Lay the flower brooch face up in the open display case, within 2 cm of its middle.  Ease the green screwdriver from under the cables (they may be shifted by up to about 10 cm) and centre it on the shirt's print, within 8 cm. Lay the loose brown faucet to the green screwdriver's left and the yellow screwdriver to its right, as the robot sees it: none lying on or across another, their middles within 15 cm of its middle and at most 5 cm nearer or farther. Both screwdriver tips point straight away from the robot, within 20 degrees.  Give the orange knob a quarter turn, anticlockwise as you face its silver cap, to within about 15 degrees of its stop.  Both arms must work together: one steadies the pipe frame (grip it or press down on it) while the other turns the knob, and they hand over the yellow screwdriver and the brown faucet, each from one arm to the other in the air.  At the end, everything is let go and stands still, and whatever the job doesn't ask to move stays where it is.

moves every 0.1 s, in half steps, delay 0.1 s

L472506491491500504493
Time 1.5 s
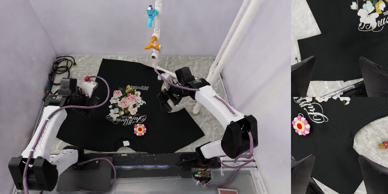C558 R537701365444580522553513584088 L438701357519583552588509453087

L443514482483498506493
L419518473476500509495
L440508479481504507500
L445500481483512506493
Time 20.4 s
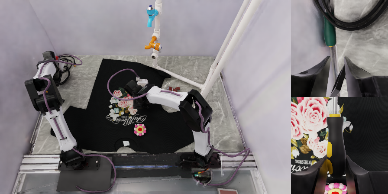C558 R505726373496588547600501506030 L369727406459588526590543499028

R502498504 L475502527511498506500
L479500525511498504500
L481496522511496504500
L481494522509496505500
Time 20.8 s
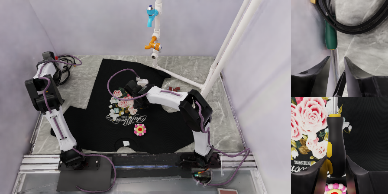C558 R505726374497588548600500506030 L368728407459587526590543499028

L482494519509496505500
L484494518509496505500
L486496513507496506500
L489496510506496504500
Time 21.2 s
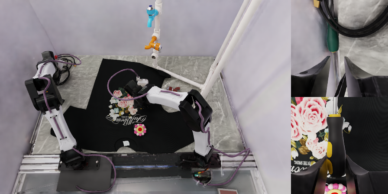C558 R505726374497588548600500506030 L367728408458587528590543500028

L492496506
L495496503
L497498499
hold
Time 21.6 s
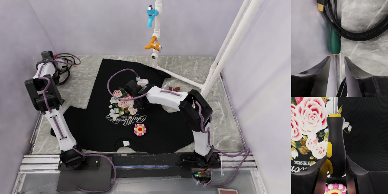C558 R505726374497588548600500506030 L365728409457585530590544502028

hold
hold
hold
R500522500497500499490 L495512504
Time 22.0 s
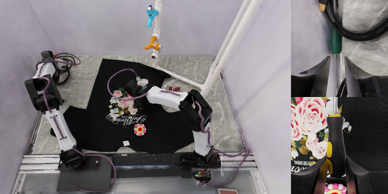C558 R505726374497588548600500506030 L365728409456585529589545503028

R501546497497500497490 L492522510
R501558497 L487534515500498500500
R498562496 L484540514
R496548502 L484540514
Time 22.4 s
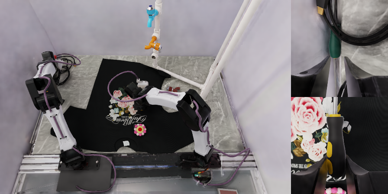C558 R507732373499588547600498506030 L364731411456585529589545503028

R491532504 L483534515503496501500
R490518507 L487520515
R491520504 L490506511
R496520500498500501528 L491506518505502497495
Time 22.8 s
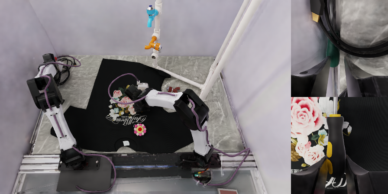C558 R507735373499588548600498506030 L362736412456585528589545504028

R497520497497500499528 L489506529508506494496
R496520495497498499526 L485506540510508493500
R505522491494500496500 L488504545512510492500
R497494488497500499500 L492506541512510492500
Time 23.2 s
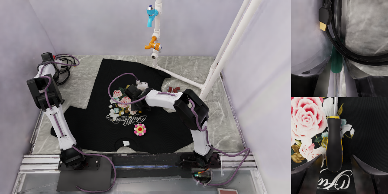C558 R505735374498587549600500506056 L359736416455584531589545507024

R490464487499500503500 L498508538509512491500
R484434485503500505500 L502508537509514491500
R484434485 L505508531507512492500
R481408482504500509500 L504510529507512492500
